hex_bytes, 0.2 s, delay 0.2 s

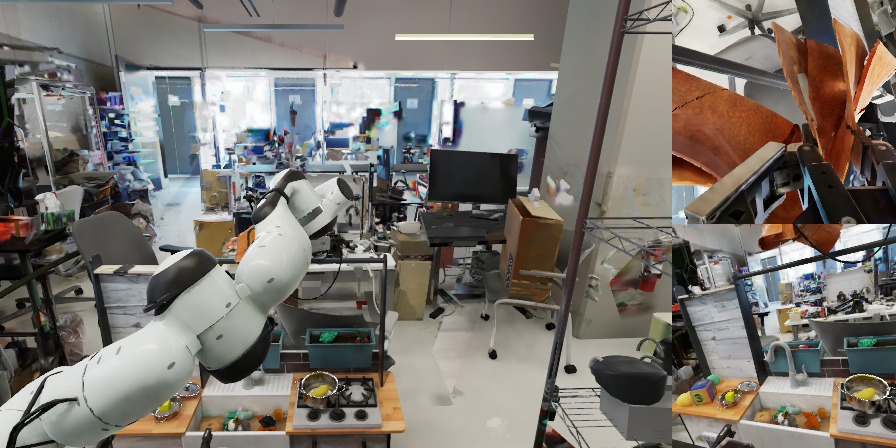R -210 371 1081, -68 55 48, -65 -17 -74, 29. Camera 1099, 0 28 96, 100 0 0

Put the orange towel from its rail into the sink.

8648E57FD82B88C829FF8
